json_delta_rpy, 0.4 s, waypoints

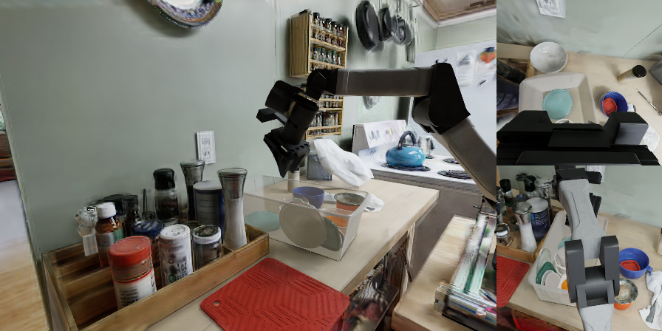R 451 243 153, 58 -10 -81, 2 -99 14, 41. Camera 23 757 312, 74 -64 -21, -65 -76 -2

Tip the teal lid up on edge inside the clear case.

{"arm": {"position": {"x": 26.7, "y": 2.6, "z": -39.1}, "rotation": {"roll": 0.0, "pitch": 0.1, "yaw": 0.5}, "grip": 0.05}}
